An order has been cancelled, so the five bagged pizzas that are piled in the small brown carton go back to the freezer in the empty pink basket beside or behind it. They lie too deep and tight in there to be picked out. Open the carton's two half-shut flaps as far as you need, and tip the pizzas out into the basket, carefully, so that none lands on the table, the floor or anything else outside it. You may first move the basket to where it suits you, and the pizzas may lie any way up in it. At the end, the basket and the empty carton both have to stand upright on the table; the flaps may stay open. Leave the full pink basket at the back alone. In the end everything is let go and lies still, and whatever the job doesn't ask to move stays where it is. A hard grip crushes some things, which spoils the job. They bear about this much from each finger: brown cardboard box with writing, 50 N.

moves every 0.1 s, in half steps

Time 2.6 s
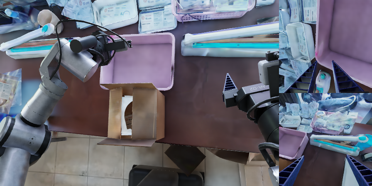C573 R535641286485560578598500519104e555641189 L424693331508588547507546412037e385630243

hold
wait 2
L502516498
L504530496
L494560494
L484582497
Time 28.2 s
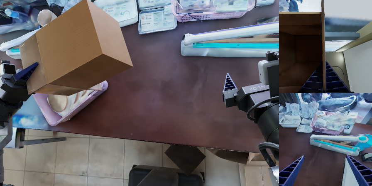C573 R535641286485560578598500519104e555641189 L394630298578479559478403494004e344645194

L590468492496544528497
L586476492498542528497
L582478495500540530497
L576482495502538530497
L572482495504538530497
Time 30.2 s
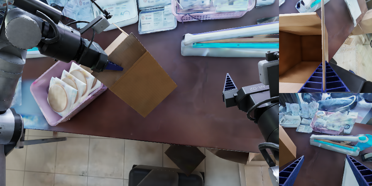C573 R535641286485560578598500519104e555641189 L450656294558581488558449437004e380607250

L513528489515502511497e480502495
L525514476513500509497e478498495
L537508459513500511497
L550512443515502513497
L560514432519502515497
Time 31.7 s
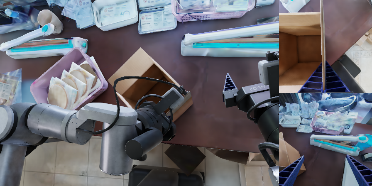C573 R535641286485560578598500519104e555641189 L483672259529593521567496426004e401608250

L498498504
L498498504
L498498504
L498498504
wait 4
L500500500500500500533
L500500500500500500533
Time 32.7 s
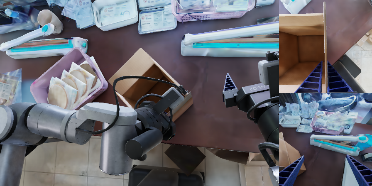C573 R535641286485560578598500519104e555641189 L483672260528593522567497426021e401608250

L500500500498500500524
L500500500498500500506
hold
hold
hold
L502496498
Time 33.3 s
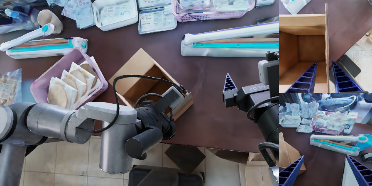C573 R535641286485560578598500519104e555641189 L483672260528594521567496426035e401607251

L500494498
L500466500
L500440500
L504408504
L502394502
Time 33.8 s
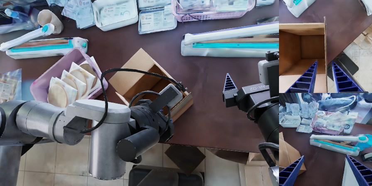C573 R535641286485560578598500519104e555641189 L482658259528594520567496426035e401602251

L491400517493500490500
L478416529485500483500
L470452538481498483500
L476480532483498485500
L489498517489498491500
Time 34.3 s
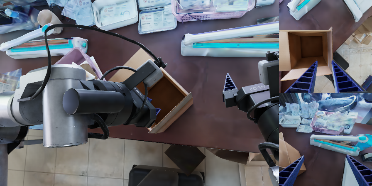C573 R535641286485560578598500519104e555641189 L477644265538592510566481427035e393597252

L500498504496498494500e486496499
L506500498e494492500
hold
hold
hold
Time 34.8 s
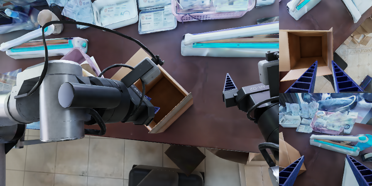C573 R535641286485560578598500519104e555641189 L477644266539592509566479428035e391597252

hold
hold
hold
hold
hold
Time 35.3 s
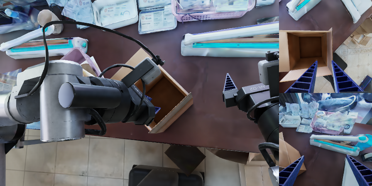C573 R535641286485560578598500519104e555641189 L477644266540591509566478428035e391597252

hold
hold
hold
hold
hold
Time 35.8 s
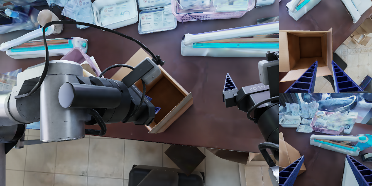C573 R535641286485560578598500519104e555641189 L477644266540591508566478428035e391597252

hold
hold
hold
hold
hold
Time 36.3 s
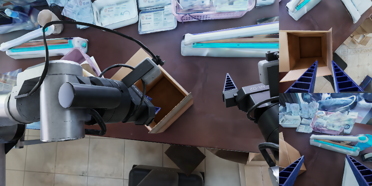C573 R535641286485560578598500519104e555641189 L477644266540591508566478428035e391597252

done
